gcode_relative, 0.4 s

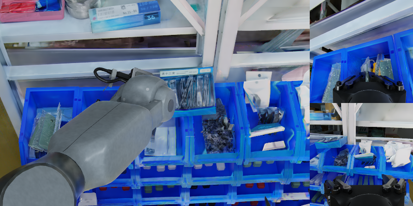R 531 -224 84, 95 12 -27, 13 -99 3, 89. L 756 159 52, 48 38 -79, -4 -89 -46, 8. Camera 138 56 968, 58 -2 -81, -4 -100 0

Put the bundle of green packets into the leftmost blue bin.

T2 G91 G1 X-1.0 Y16.6 Z66.6 A-13.3 B-0.1 C0.9 S0.5
